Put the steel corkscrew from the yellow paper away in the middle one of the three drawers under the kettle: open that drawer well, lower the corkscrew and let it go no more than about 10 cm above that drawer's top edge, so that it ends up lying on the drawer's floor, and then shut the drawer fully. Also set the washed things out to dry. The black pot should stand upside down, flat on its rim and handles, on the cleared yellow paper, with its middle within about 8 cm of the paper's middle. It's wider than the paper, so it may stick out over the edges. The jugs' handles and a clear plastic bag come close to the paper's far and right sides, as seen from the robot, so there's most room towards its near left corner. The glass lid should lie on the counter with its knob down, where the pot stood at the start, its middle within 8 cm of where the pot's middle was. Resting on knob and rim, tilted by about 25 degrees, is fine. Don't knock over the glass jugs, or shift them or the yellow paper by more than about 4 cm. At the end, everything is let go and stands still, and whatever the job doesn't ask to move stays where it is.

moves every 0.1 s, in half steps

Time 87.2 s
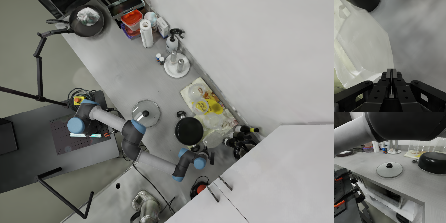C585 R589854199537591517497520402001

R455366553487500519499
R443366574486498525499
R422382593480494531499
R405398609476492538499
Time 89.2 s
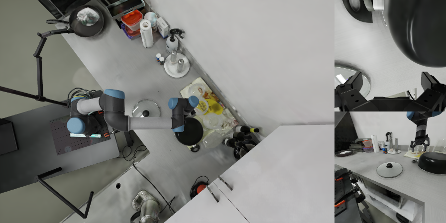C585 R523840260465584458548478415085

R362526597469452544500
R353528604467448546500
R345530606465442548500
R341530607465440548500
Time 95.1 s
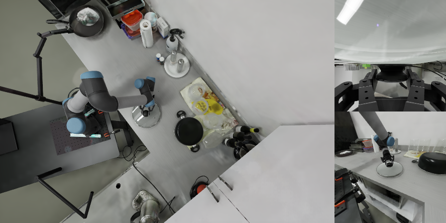C585 R462857271484533407599501483041

R503448516
R503462512
R503476510
R502486506
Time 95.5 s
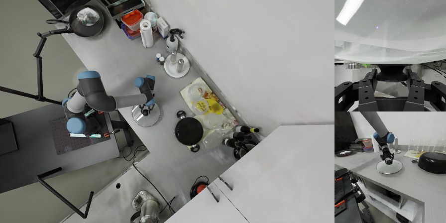C585 R463852273484533407599501483041

R502492506
R500496504
hold
hold
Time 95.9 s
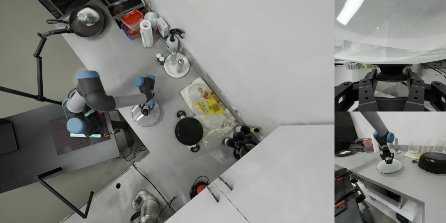C585 R463851273484533407599500483041

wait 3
R496474530527494512490
R490444561556490524490
R486422593582484535490
R484408615601480541490
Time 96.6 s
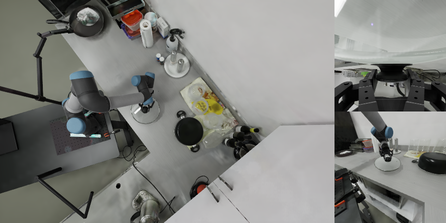C585 R462846279483549414598511486041

R481412632611478545490
R481418640615476546490
R480432648617476546490
R480442652617476546490
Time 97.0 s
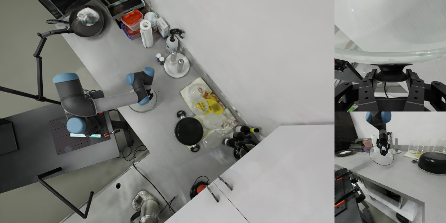C585 R459836296476579443594532505041

R480458656619476546490
R480470658619478544490
R480490658619478544490
R480504658619478544490
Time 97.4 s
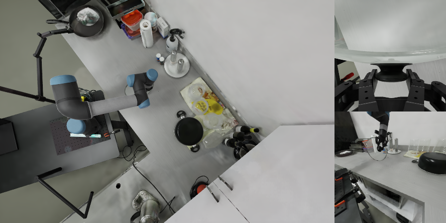C585 R456833315462591484585541532041

R482522656619478544490
R482536656617480546490
R482552650615480546490
R483564643613482547490
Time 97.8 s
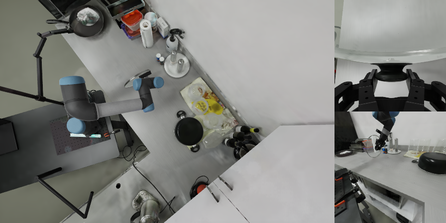C585 R453837334444580522573534559041

R485580635611482545490
R486592627609484545490
R487600613601486539490
R491606601591488536490
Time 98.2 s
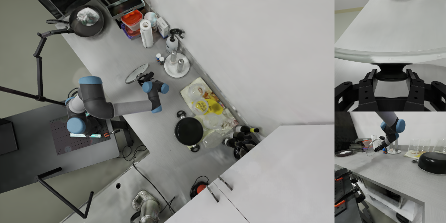C585 R450847349428552547562516577041

R493604579572492529490
R494600563556494522490
R497590540537496516490
R498580524523498511490
